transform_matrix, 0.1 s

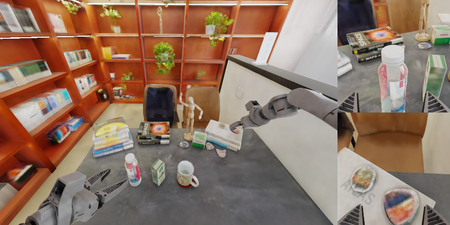R 510 -427 132, 58 3 -81, 4 -100 -1, 79. L 157 227 171, 78 -36 -50, -42 -91 0, 85. Base. Camera -113 25 649, 84 -1 -55, 0 -100 0
right matrix: 0.814 0.040 0.580 0.510 0.030 -0.999 0.028 -0.427 0.580 -0.005 -0.814 0.132; gripper: 0.079
left matrix: 0.454 -0.422 0.785 0.157 -0.212 -0.907 -0.365 0.227 0.865 -0.001 -0.501 0.171; gripper: 0.085
base: 0.000 0.000 0.000

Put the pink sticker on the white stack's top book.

right matrix: 0.818 0.142 0.558 0.484 0.112 -0.990 0.087 -0.418 0.565 -0.009 -0.825 0.137; gripper: 0.080
left matrix: 0.454 -0.421 0.785 0.157 -0.212 -0.907 -0.364 0.228 0.865 -0.001 -0.501 0.171; gripper: 0.086
